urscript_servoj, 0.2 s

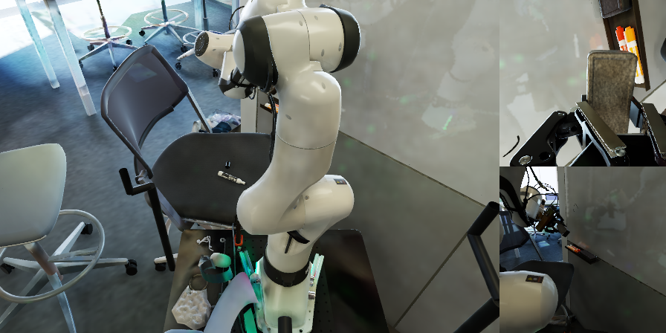R joints 16 2 3 -125 -71 131 37, 627 67 284, 58 -55 -60, -24 60 -77, 51. Camera -474 89 895, 72 2 -69, 4 -100 1
servoj([0.2795, 0.0351, 0.0452, -2.1819, -1.2450, 2.2913, 0.6386])
rq_move(108)

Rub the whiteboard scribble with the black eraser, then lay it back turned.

servoj([0.2669, -0.0141, 0.0339, -2.2909, -1.1181, 2.3761, 0.6324])
rq_move(222)
